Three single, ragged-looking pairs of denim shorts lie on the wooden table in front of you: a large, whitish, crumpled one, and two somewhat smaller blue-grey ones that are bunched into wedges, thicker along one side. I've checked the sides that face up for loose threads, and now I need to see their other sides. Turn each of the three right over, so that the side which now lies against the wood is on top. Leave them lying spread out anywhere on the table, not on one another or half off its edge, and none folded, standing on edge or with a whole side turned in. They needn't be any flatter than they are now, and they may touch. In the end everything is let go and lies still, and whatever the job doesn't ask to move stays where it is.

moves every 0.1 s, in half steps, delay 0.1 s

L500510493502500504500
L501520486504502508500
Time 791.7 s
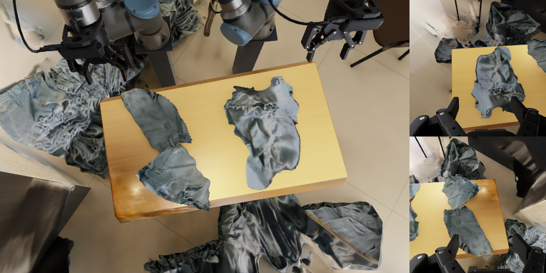C580 R438676315503588452401498490088 L582675330503588452401498490087

L502528481506502512500
L502528481505502514500
L502526481505502514500
L500526480506502512500
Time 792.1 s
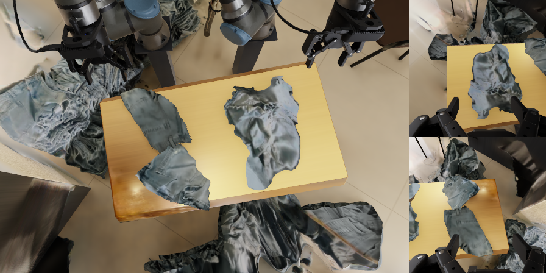C580 R438676315503588452401498490088 L582679328497589455401491491087

L502520484505502509500
L499520484505502509493
L502520484504502511493
L502526481504502511494
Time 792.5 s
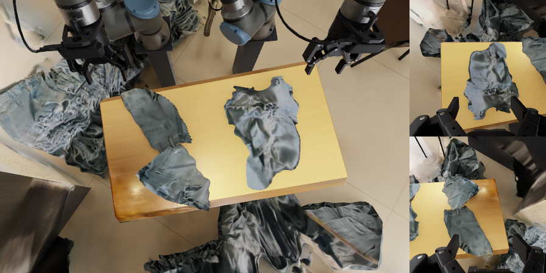C580 R438676315503588452401498490088 L582683325490590458401485492084

L502524481504502511500
L502526481506502512500
L501526478505502514500
L501520483504502511500
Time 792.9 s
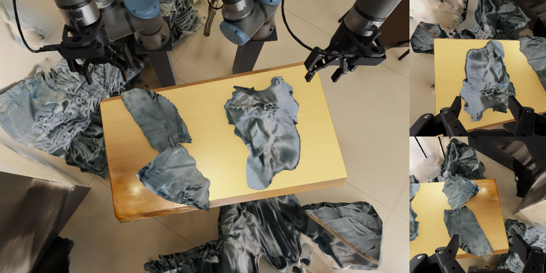C580 R438676315503588452401498490088 L583689321482591462403477492081

L501520483503502510500
L501520486505502509500
L502526481506502512500
L502526481506502512500
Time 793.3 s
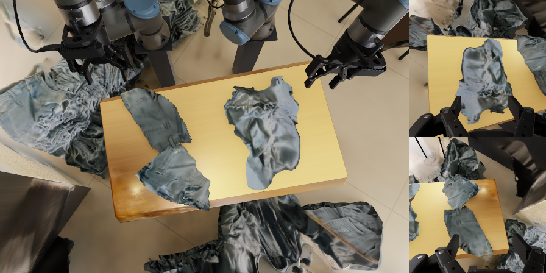C580 R438676315503588452401498490088 L583693318476590465404471493081

L501526478505502514500
L500524480504502511500
L501518483503502510500
L501520486504502508493
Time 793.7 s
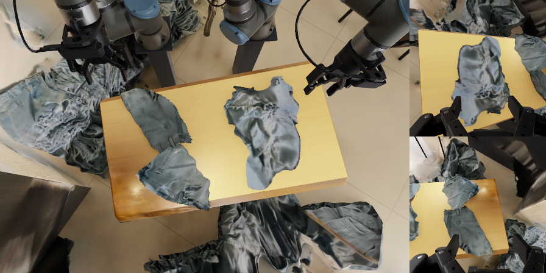C580 R438676315503588452401498490088 L583697315469589467407465493081

L503520482504502511493
L502526481506502512494
L501524478506502512500
L500526480506502512500
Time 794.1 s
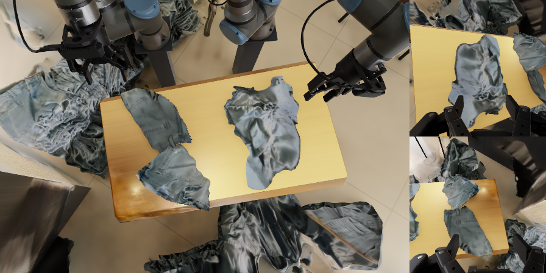C580 R438676315503588452401498490088 L584701312463588470409459492074

L503526480506502512500
L501520486504500511500
L502518484503502510500
L501520483504502511500
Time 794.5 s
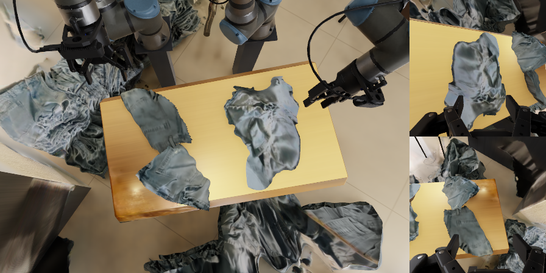C580 R438676315503588452401498490088 L584706309456586474412453491074

L503526480506502512500
L500526480506502512500
L502526481504502511500
L500526480506502512500
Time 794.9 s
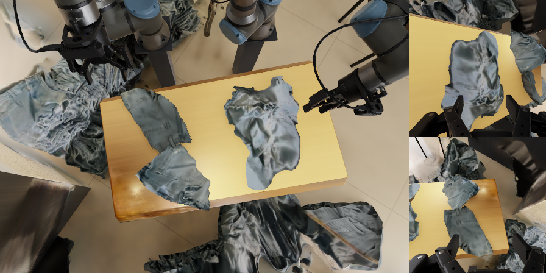C580 R438676315503588452401498490088 L584711305450583477416447491074

L502520484504502511500
L501520486503502510493
L502522484503502510493
L503526482504502511494
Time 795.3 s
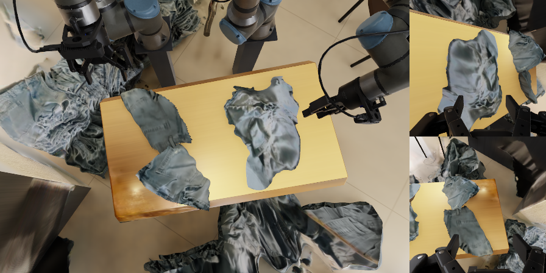C580 R438676315503588452401498490088 L585715303444580480419442491067

L502526481506502512500
L501526483504502511500
L502528481504502511500
L502528481504502511500
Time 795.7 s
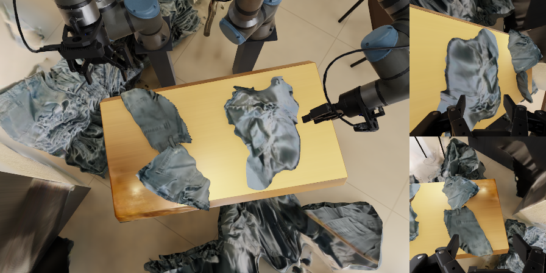C580 R438676315503588452401498490088 L585720300438577483424436489068

L501518488502500507500
L500518490504500505500
L500522493502500504500
L501530488504502505500
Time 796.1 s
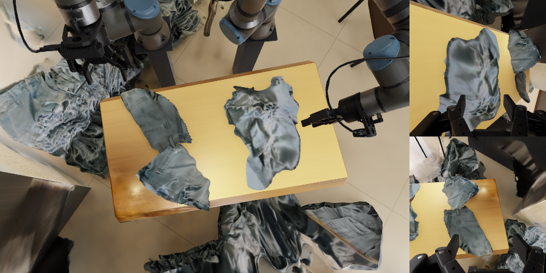C580 R438676315503588452401498490088 L585724298435575485426433488068

L500532490502502507500
L501532488502502507500
L501532488502500507500
L501530488
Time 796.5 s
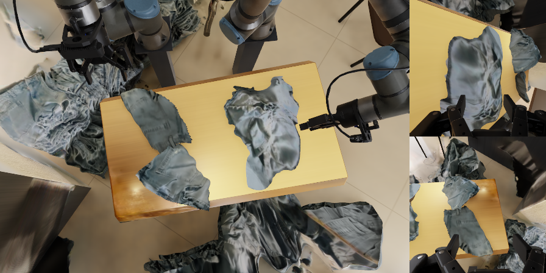C580 R438676315503588452401498490088 L585729296432572487429431488068

L500526490502500504500
L499524494
L500524497
L501522498
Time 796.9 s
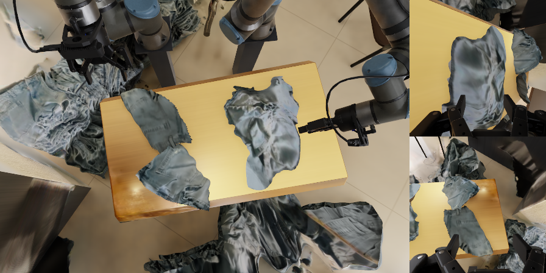C580 R438676315503588452401498490088 L586733295431571487430430487068

L500522500
L500520500
L500518500
L500516500
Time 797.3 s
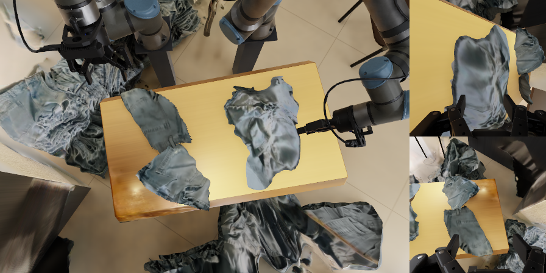C580 R438676315503588452401498490088 L586737295431571487430430487068

L500514500
L500514500
L500512500
L500512500
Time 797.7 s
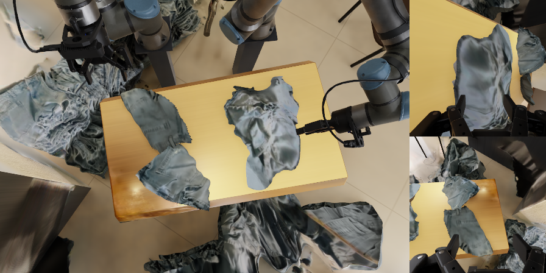C580 R438676315503588452401498490088 L586739295431571487430430487068

L500510500
L500510500
L500508500
L500508500
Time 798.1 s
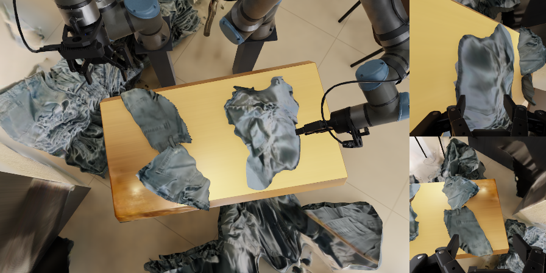C580 R438676315503588452401498490088 L586741295431571487430430487068

L500506500
L500506500
L500506500
L500508500
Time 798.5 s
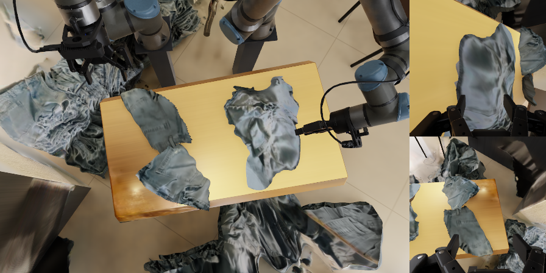C580 R438676315503588452401498490088 L586742295431571487430430487068

L500508500
L501508498
L501506498
L500506500
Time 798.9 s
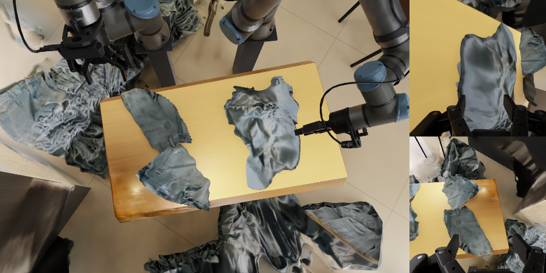C580 R438676315503588452401498490088 L586743295431571487430430487068

L500506500
L500506500
L500504500
hold
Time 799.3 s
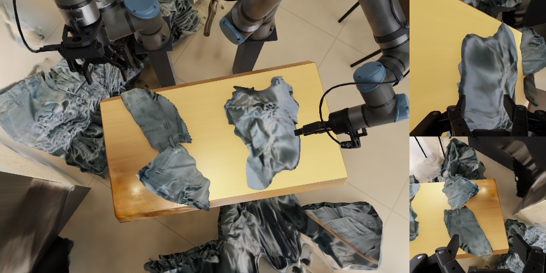C580 R438676315503588452401498490088 L586744295431571487430430487068

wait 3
L500502500
L500504500
L501506498
L501506498
L500506500
L500506500
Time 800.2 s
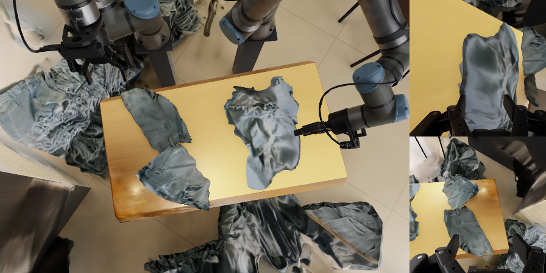C580 R438676315503588452401498490088 L586745295431571487430430487068

L500506500
L503506500
L502506501
L502506501
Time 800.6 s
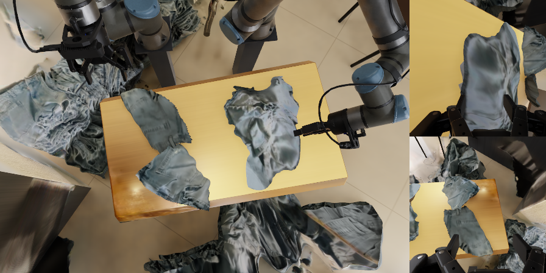C580 R438676315503588452401498490088 L586746295431571487430430487068

L500506500
L501506498
L502506501
L502506501
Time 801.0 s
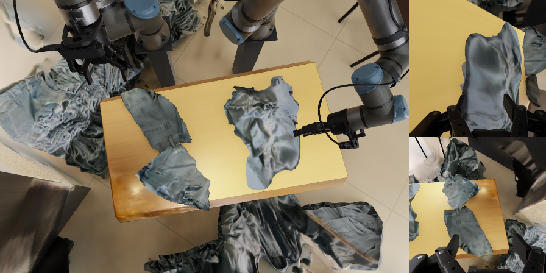C580 R438676315503588452401498490088 L586747295431571487430430487068

L502506501
L501506498
L500506500
L502506501
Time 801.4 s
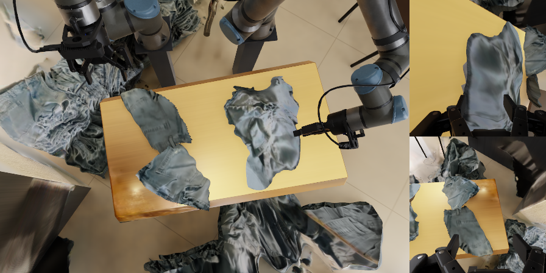C580 R438676315503588452401498490088 L586748295431571487430430487068

L502506501
L502506501
L500506500
L500506500
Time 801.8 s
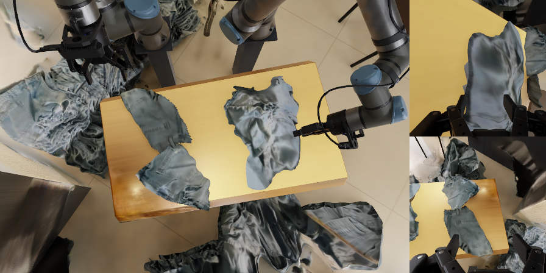C580 R438676315503588452401498490088 L586749295431571487430430487068

L500506500
L500506500
L499506502
L500506500
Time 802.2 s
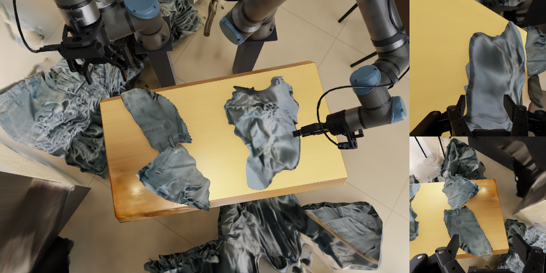C580 R438676315503588452401498490088 L586749295431571487430430487068

L500506500
L500506500
L500506500
L500506500
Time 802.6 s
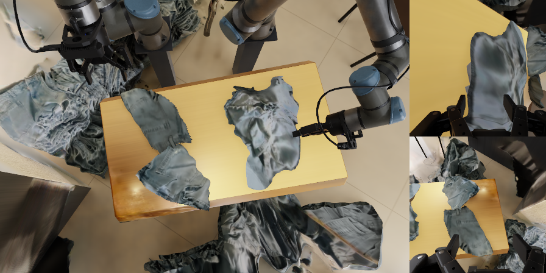C580 R438676315503588452401498490088 L586750295431571487430430487068

L500506500
L500506500
L499506502
L500506500
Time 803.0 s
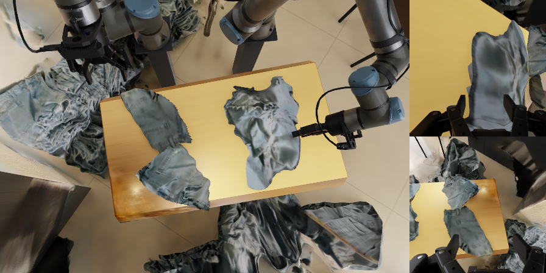C580 R438676315503588452401498490088 L586751295431571487430430487068

L500506500
L500506500
L500506500
L499508502
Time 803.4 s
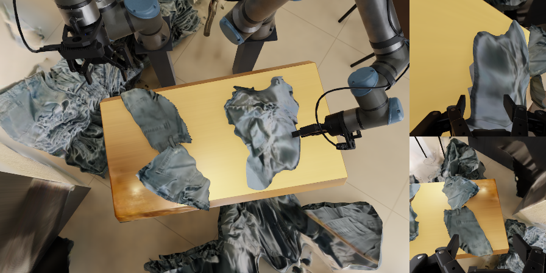C580 R438676315503588452401498490088 L586752295431571487430430487068

L500506500
L500506500
L500506500
L500506500
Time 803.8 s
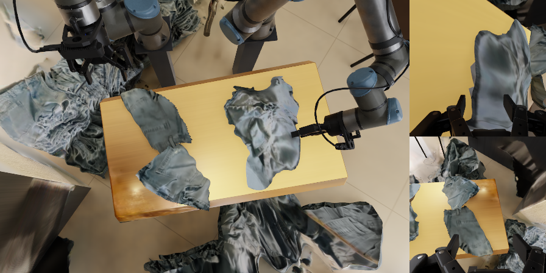C580 R438676315503588452401498490088 L586753295431571487430430487068

L500506500
L500506500
L500506500
L500506500
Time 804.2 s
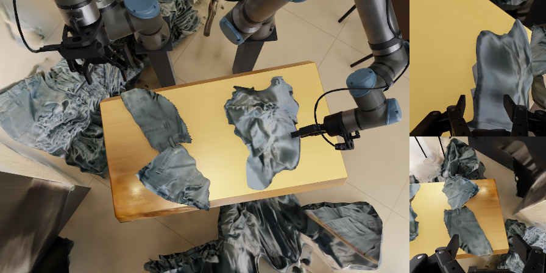C580 R438676315503588452401498490088 L586754295431571487430430487068

L500500500
hold
L500498500
L499496502
L500494503
L502494501
hold
L498498499500500500493
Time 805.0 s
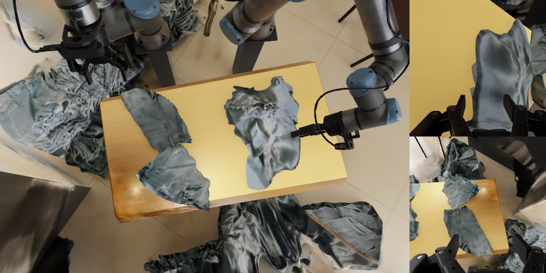C580 R438676315503588452401498490088 L586754295431571487430429487068

L494498498500500500493
L490496497500500500494
L490496497
L491496498
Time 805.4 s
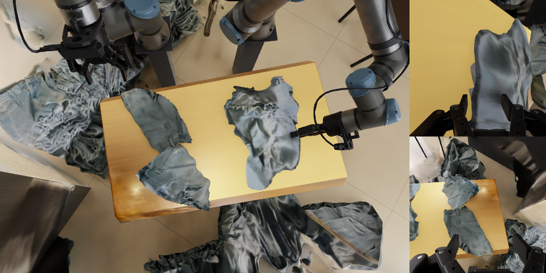C580 R438676315503588452401498490088 L585754295431571487430429487061

L494498498500500500489
L492500497500500500489
L492500497500500500490
L491502498
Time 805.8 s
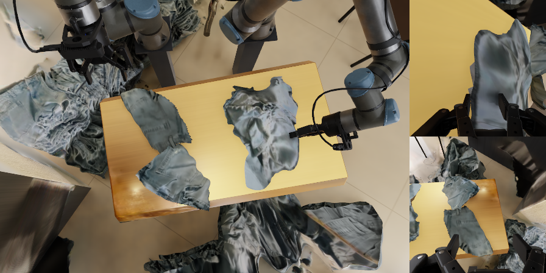C580 R438676315503588452401498490088 L584754294431571487430429487051

L493502500
L494502501
L494500501500500500489
L493498500500500500489
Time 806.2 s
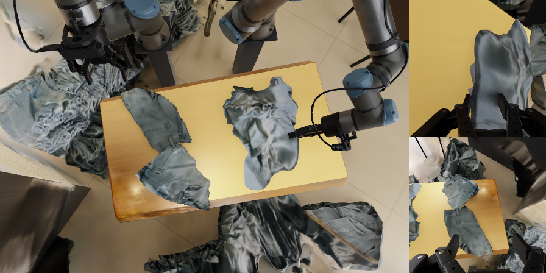C580 R438676315503588452401498490088 L583754294431571487430429487050

L491498498500500500489
L492498501502500501495
L496492502502500501488
L494492501502500501489
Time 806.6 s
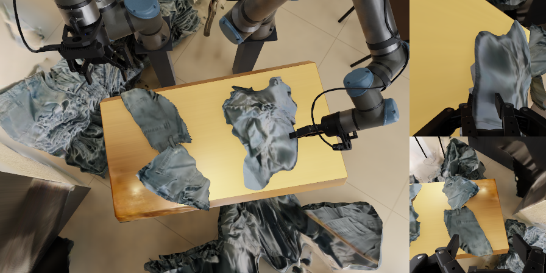C580 R438676315503588452401498490088 L583753294431571487430430487039

L499490502500500500461
L497496500500502500472
L498496499500500500473
L497498500500500500479
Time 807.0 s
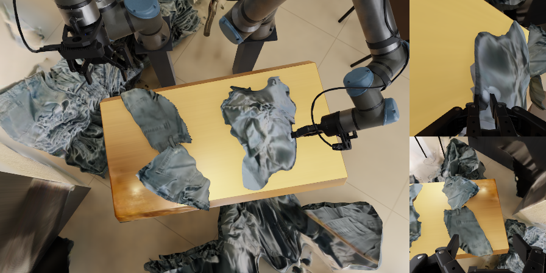C580 R438676315503588452401498490088 L583752294431571487430429487021

L500498500500500500479
L500498500500500500480
hold
hold
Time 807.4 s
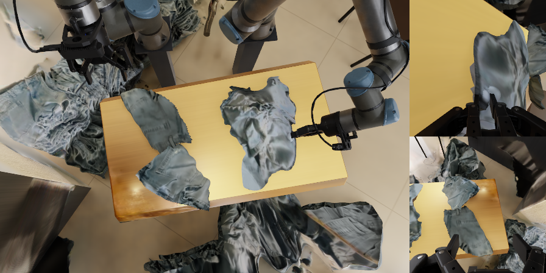C580 R438676315503588452401498490088 L583752294430571487431429487021

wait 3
L507496500
L515490504
L525488507
L529488508
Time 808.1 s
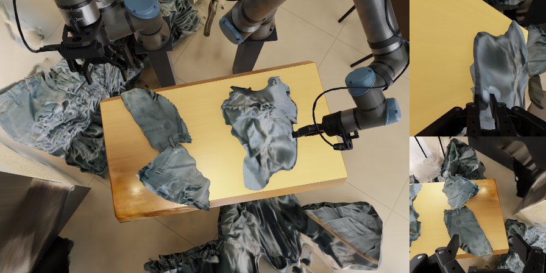C580 R438676315503588452401498490088 L585751295430571488431429487021

L532488507
L532492507
L534498508
L535500507
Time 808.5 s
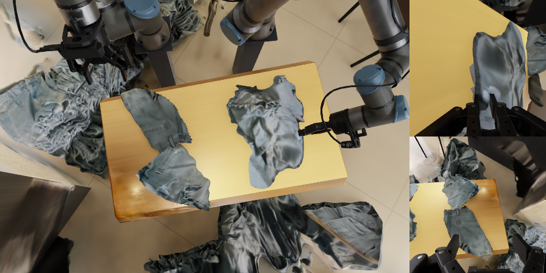C580 R438676315503588452401498490088 L590750296430571487430429487021

L535500507
L526500505
L525500507
L525500507
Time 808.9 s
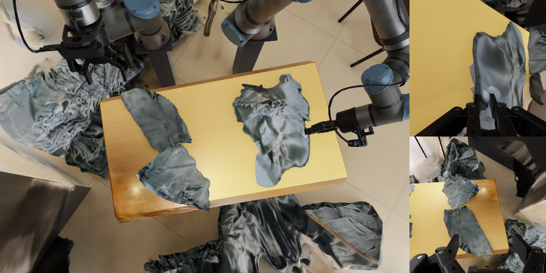C580 R438676315503588452401498490088 L595750297430571487430429487021

L532498507
L534500508
L526498505
L525500507
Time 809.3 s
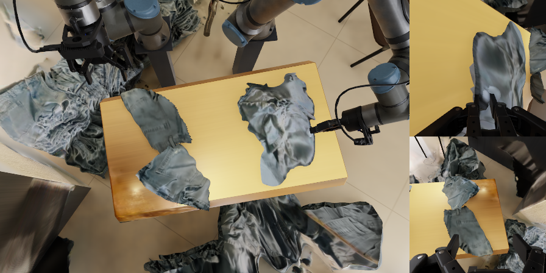C580 R438676315503588452401498490088 L600750298430571487430429487021

L526498505
L534500508
L534500508
L525500507
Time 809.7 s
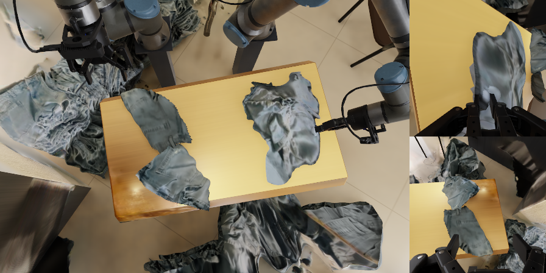C580 R438676315503588452401498490088 L605750299430571487430429487021

L526500505
L528500506
L534500508
L534500508
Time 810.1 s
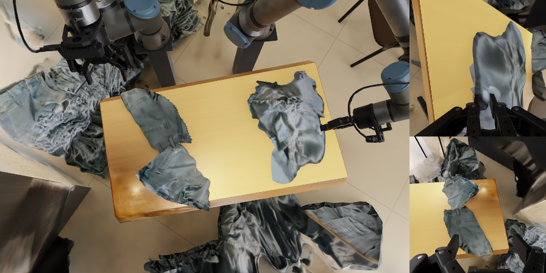C580 R438676315503588452401498490088 L610750301430571487430429487021

L525498507
L526500505
L527500508
L534500508
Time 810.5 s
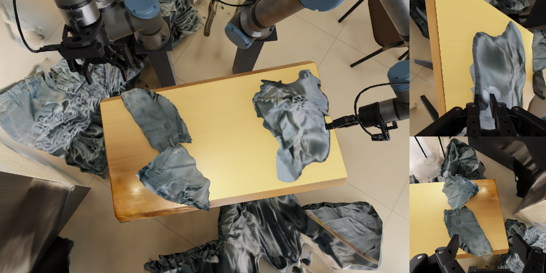C580 R438676315503588452401498490088 L615750302430571487430429487021

L534498508
L526498505
L524500506
L521500506
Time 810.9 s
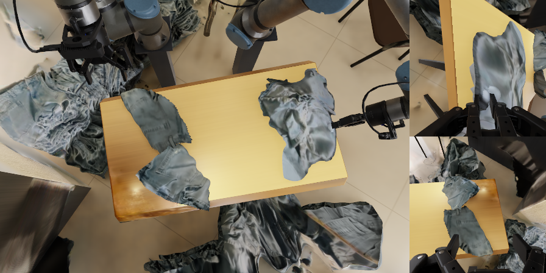C580 R438676315503588452401498490088 L620750303430571487430429487021

L525500507
L524500506
L521500506
L518500503
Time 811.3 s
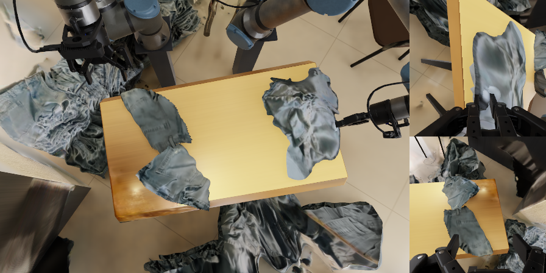C580 R438676315503588452401498490088 L624750304430571487430429487021

L516500505
L510500503
L510500503
L509502502
